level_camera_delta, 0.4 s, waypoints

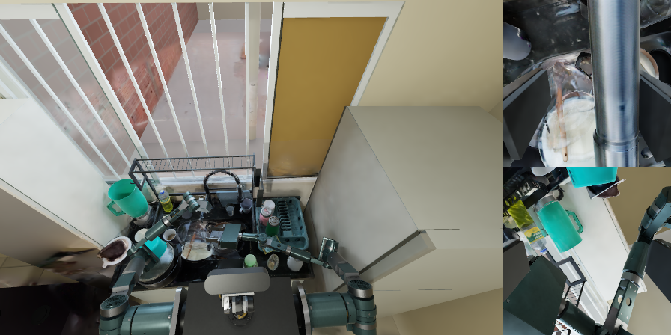R -213 1100 459, -99 7 10, -12 -48 -87, 80. L -300 1156 635, 5 97 25, 98 -1 -17, 50. Camera 1544, 1 76 65, 100 -1 0

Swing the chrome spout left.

R500500500 L476501507500521500500
